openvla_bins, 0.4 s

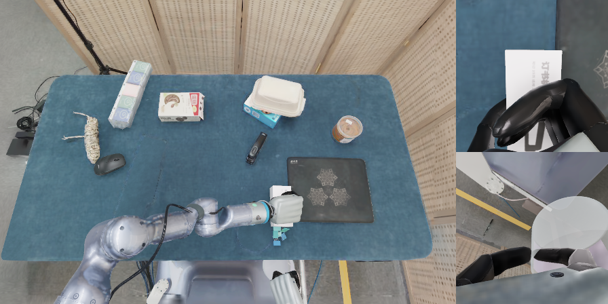R 198 428 821, 32 12 94, -55 -78 29, 1, tips 5 101 102, -10 110 137, -18 87 88, -34 86 78, -50 86 70. L 173 178 799, 0 14 99, 100 2 0, 53, tips -8 91 121, 4 134 142, 15 84 91, 30 86 78, 46 87 67. Camera 851, 0 -34 -94

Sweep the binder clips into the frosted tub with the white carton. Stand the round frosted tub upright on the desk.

128 128 128 128 128 128 0 128 128 128 128 128 128 128 128 128 128 128 128 128 128 128 128 136 125 128 128 128 19 128 128 128 128 128 128 128 128 128 128 128 128 128 128 128
